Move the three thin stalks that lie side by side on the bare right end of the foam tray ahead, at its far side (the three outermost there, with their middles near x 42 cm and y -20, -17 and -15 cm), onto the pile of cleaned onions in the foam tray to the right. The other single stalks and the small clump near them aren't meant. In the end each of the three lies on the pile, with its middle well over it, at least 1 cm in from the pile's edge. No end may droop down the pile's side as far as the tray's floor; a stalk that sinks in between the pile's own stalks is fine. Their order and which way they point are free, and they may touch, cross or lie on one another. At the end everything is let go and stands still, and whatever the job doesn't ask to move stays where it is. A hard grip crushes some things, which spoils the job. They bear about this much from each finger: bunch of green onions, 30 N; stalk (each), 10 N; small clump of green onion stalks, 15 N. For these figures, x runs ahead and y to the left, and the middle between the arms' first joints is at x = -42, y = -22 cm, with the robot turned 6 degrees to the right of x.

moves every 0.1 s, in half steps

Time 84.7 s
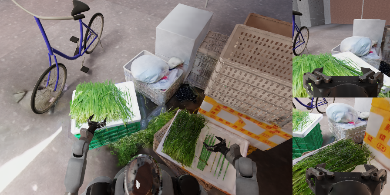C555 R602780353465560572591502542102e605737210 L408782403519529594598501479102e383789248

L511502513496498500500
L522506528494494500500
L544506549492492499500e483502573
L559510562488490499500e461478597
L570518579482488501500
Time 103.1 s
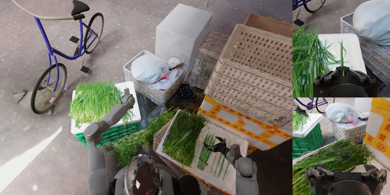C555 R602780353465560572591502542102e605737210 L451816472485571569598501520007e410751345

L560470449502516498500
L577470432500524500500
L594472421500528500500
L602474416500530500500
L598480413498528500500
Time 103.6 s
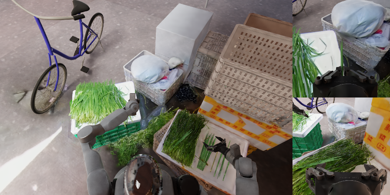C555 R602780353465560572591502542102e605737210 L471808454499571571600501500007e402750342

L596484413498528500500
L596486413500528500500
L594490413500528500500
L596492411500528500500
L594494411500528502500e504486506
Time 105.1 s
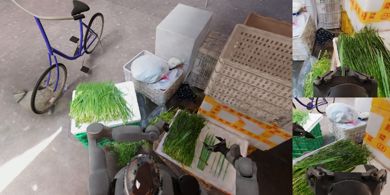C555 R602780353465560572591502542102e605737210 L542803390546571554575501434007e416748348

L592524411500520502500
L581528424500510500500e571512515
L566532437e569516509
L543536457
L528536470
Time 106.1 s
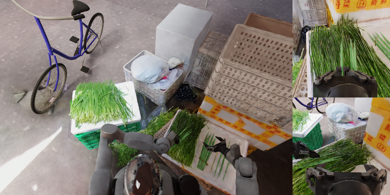C555 R602780353465560572591502542102e605737210 L560815373549571551571501430009e433755350

L502506498500500500516e500514496
L500504498500500500511
hold
hold
hold
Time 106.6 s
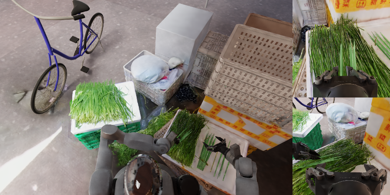C555 R602780353465560572591502542102e605737210 L560816373549571551571501430022e433756350

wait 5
L500490500
L498480500
L491454491
L485434483
L480420471
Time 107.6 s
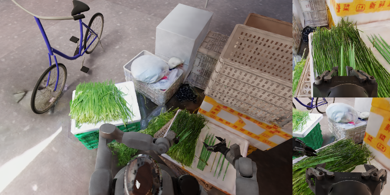C555 R602780353465560572591502542102e605737210 L557807370548571551572501430022e431753351

L471418466
L474434468
L480450473
L491474485e492468507
L500488496e498474506
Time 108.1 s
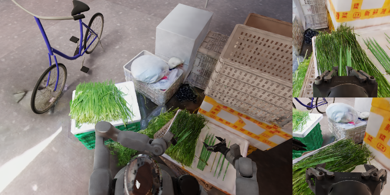C555 R602780353465560572591502542102e605737210 L552795365549571551571501430022e427747352

hold
hold
hold
hold
hold
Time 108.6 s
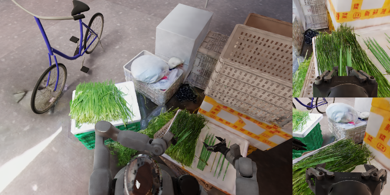C555 R602780353465560572591502542102e605737210 L552795365549571551571501430022e427745352

hold
hold
hold
hold
hold
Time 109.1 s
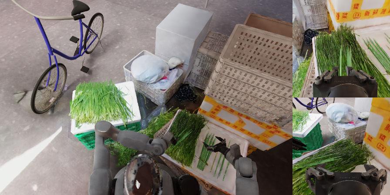C555 R602780353465560572591502542102e605737210 L552795365549571551571501430022e427745352

hold
hold
hold
hold
hold
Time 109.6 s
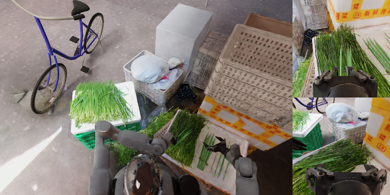C555 R602780353465560572591502542102e605737210 L552795365549571551571501430022e427745352

done
